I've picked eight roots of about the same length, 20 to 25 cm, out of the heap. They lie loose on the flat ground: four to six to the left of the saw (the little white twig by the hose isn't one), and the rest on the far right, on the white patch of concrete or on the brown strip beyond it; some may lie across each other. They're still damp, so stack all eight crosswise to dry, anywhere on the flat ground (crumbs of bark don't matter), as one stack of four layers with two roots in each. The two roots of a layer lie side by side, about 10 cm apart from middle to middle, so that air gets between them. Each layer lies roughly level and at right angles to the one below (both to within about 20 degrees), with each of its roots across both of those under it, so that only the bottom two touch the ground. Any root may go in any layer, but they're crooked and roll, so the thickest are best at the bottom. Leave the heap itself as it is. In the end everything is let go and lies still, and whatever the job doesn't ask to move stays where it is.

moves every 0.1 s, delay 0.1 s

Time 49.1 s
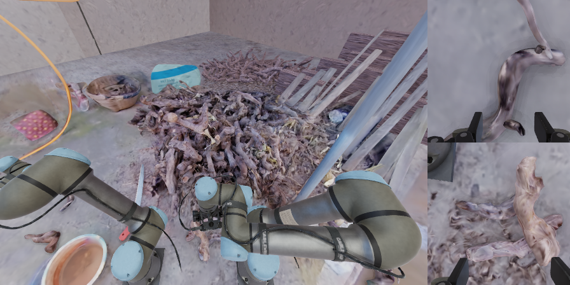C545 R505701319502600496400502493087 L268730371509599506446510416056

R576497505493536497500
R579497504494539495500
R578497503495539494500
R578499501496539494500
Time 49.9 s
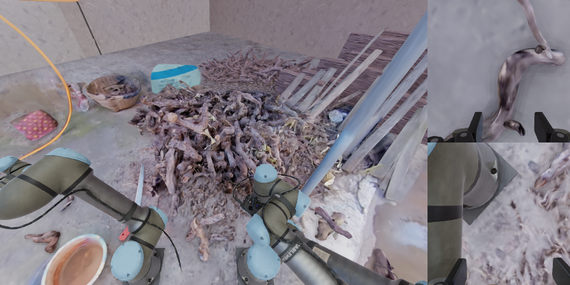C545 R562700319505598483441516579087 L268730371509599506446510416056

R578507488503541490500
R576510486505540489500
R577512484506540489500
R576514482507540489500
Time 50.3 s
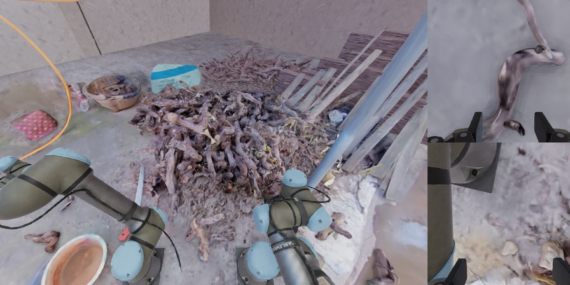C545 R590703315510598485490516598087 L268730371509599506446510416056

R576515480508540490500
R574516479509538490500
R574517478509537490500
R574518478510537491500
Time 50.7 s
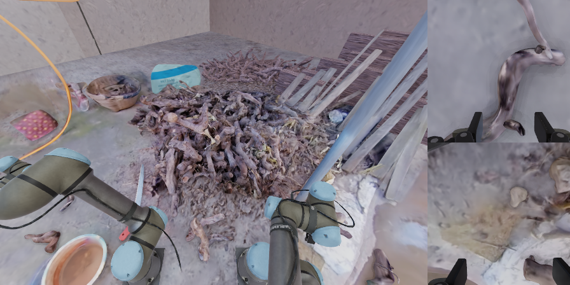C545 R618708308517598490539502592087 L268730371509599506446510416056

R574519478510536492500
R573521478511535492500
R573520479510534492500
R573521478511534493500
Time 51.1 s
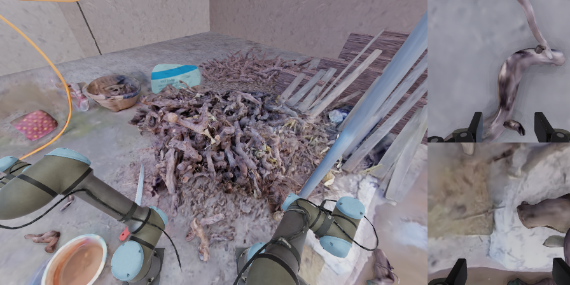C545 R648716299525597494578484560087 L268730371509599506446510416056

R573521478511533494500
R572522477511532495500
R572522478511531495500
R571523478511530497500
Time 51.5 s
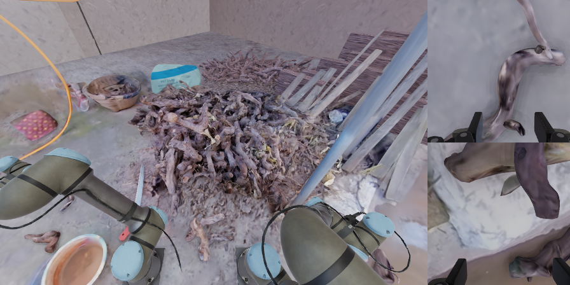C545 R672723291529596496593473526087 L268730371509599506446510416056

R571524478511530498500
R570527479510529499500
R569529479510528500500
R560534482508523500500
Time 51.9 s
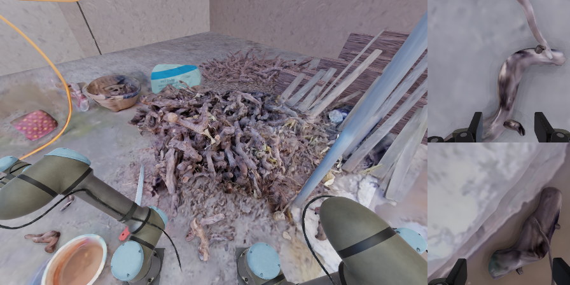C545 R698733284530595498595470487087 L268730371509599506446510416056

R552536485507519501500
R532534492503511501500
R520529496502505501500
R506517499
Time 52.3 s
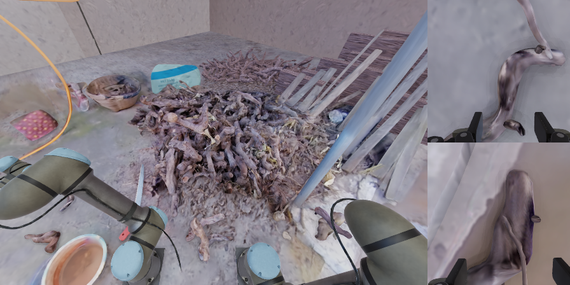C545 R712745280528596499591473469087 L268730371509599506446510416056

R503507500
hold
hold
R505507501496501498500
R509515501491502497500
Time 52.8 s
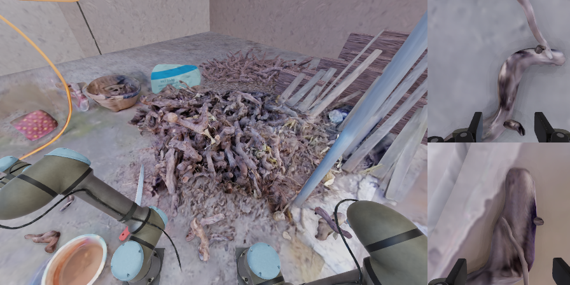C545 R713747279529596498591472469087 L268730371509599506446510416056

R514527500490502496500
R515532499491502497500
R514533497496501498500
R511530497
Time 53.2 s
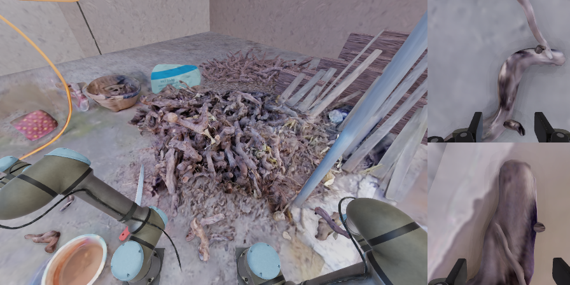C545 R719758279533594486589465470087 L268730371509599506446510416056

R508523497
R506518498
R503509499
R501504499
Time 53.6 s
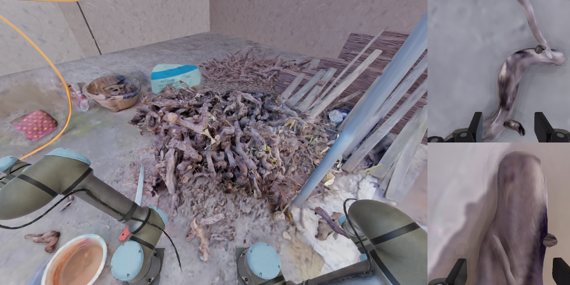C545 R720764278533594487589465470087 L268730371509599506446510416056

hold
hold
R500500500500500500460
R500500500500500500460
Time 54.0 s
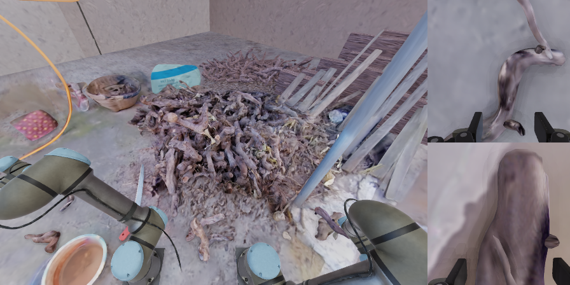C545 R720764278533594487589465470087 L268730371509599506446510416056

R500500500500500500460
R500499500500500500460
R500499500500500500460
R500499500500500500460
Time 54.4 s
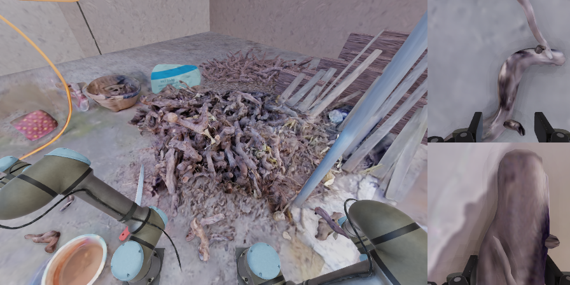C545 R720764278533594487589465470066 L268730371509599506446510416056

R500499500500500500460
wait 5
R500488500
R500476500
R497459501
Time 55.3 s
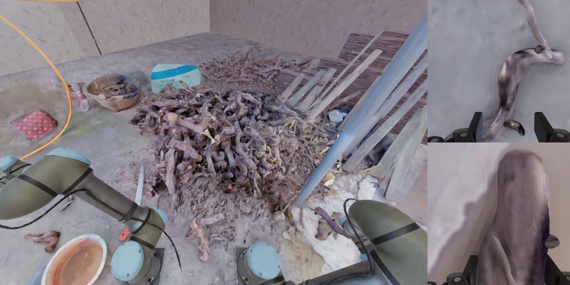C545 R720758278533594487589465470066 L268730371509599506446510416056

R493453502
R479445508499499501490
R466444513498498502490
R452444518498497502490
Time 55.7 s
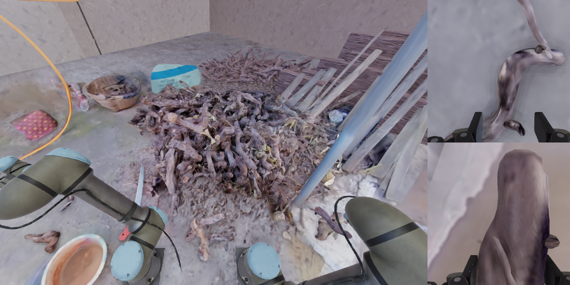C545 R714741280532594486590466472066 L268730371509599506446510416056

R446447520499497502490
R441452522500496503490
R439454522500495503490
R436458522500495503490
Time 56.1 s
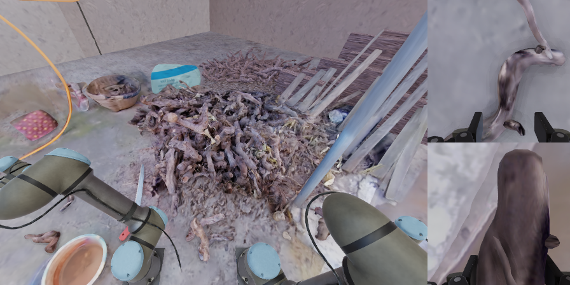C545 R693723288529595487592469476066 L268730371509599506446510416056

R435460523500495503490
R433463523500494503490
R433465524500493503490
R431467524500493503490
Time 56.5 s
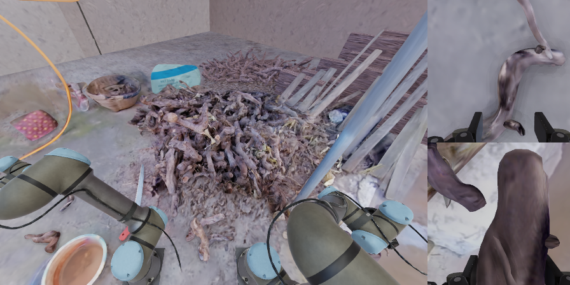C545 R669708296527596489595472484066 L268730371509599506446510416056

R431469525500493503490
R430470524500492503490
R430472524500491503490
R429474524500491503490
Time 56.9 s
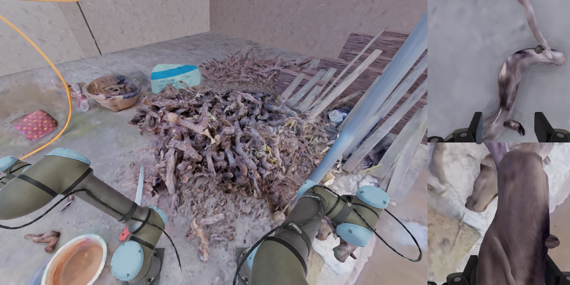C545 R641695306524597492597476494066 L268730371509599506446510416056

R429475525499490503490
R428477525498489504490
R428477526498489504490
R427479526499489504490
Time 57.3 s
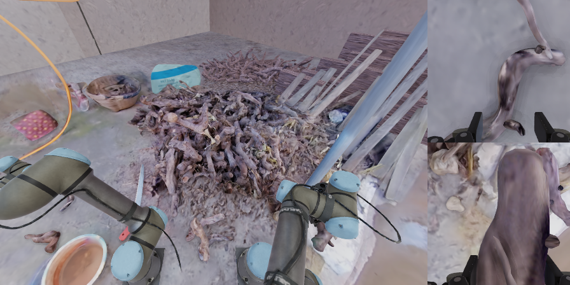C545 R617688314520598492598480506066 L268730371509599506446510416056

R427480526499488503490
R426484525499487503490
R425486525499487503490
R424492523500488504490
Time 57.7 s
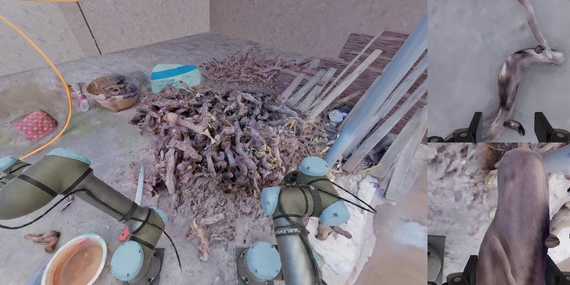C545 R590682324517598494596484522066 L268730371509599506446510416056

R423496522501487504490
R423503519502487504490
R422508518502487503490
R424518514503487503490
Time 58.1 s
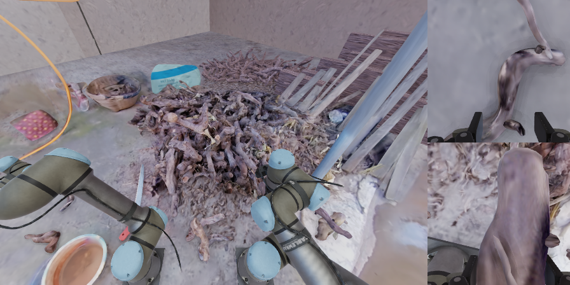C545 R562682331513599499592488537066 L268730371509599506446510416056

R424524512504487502490
R428533506504486501490
R431539503504486500490
R437548498504485499490
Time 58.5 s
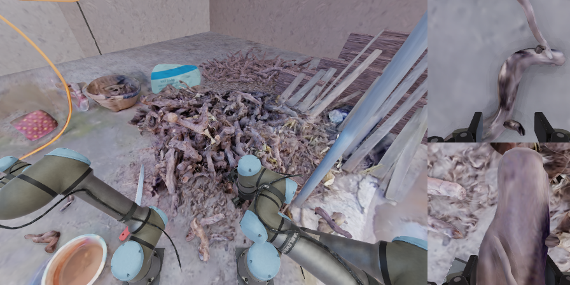C545 R535692334511599506585488552066 L268730371509599506446510416056

R440552495504485498490
R447559491503485496490
R452563490502486495490
R465563491502489496490
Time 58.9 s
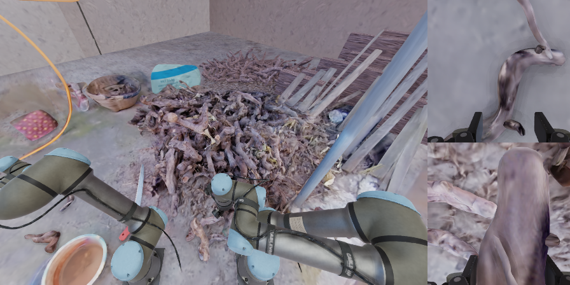C545 R515713332512598512573483566066 L268730371509599506446510416056

R474560493501492497490
R488548496501496498490
R495538498
R500519500
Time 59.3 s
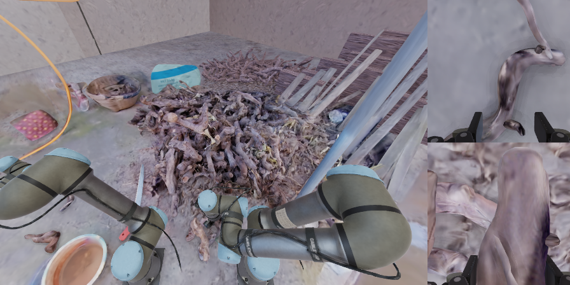C545 R508731330514598514567480571066 L268730371509599506446510416056

R500509500
hold
hold
R501504500
R501508500500501498490
